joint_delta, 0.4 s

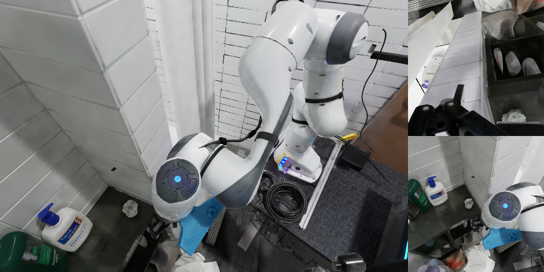R joints 43 19 36 -109 -29 122 92, 188 593 221, 23 -3 -97, -3 100 -3, 85. Camera -18 690 838, 40 -50 -76, -78 -62 0

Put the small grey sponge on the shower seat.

R715674360699198342772500
